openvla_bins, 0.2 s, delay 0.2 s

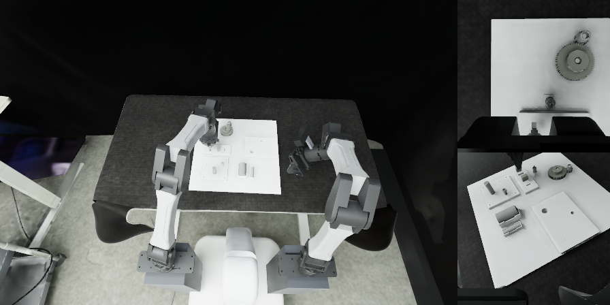R 256 49 986, -66 13 74, 49 -66 56, 73. L -83 -30 1096, 1 19 98, 100 5 -2, 7. Camera 969, -1 -52 -85

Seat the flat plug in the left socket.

128 126 127 128 128 127 255 128 128 128 128 128 128 0
